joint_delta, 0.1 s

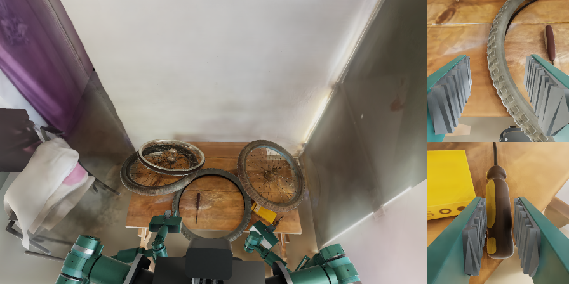R joints -96 90 56 -84 -52 88 104, 320 -352 28, 52 -57 -64, -74 -68 0, 21. L joints 80 82 -26 -107 30 94 -75, 334 233 178, 69 0 -72, -1 -100 0, 40. Camera -91 -12 1548, 55 2 -83, 4 -100 0

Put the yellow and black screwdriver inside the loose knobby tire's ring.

R492507488475491524490479 L500500500500500500500501
